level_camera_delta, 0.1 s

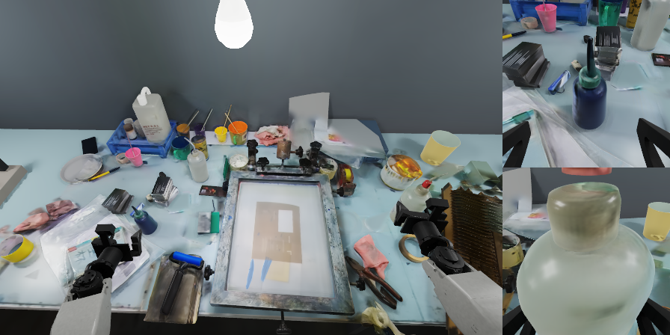R 496 669 429, 16 23 96, 99 0 -16, 76. L -427 755 386, -3 39 92, 100 0 3, 89. Base. Camera 898, -1 74 67, 100 2 0

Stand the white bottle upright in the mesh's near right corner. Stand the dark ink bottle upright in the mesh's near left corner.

R500500500500500500459 L501511510501500499501 B500500500
